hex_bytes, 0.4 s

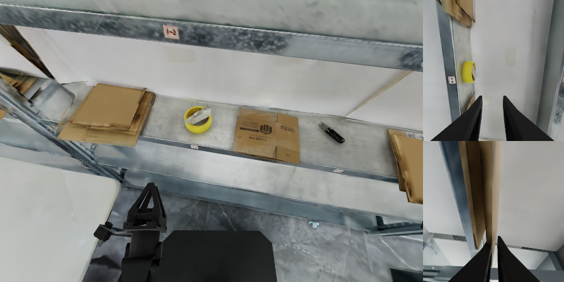R 689 538 94, 40 0 92, -2 -100 1, 6. L -142 441 120, -3 1 100, 0 -100 1, 25. Base. Camera 565, 0 87 49, 100 0 0

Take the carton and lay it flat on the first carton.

7DF7AC80080E7D97F3FFF800800800800800800BDA800800800
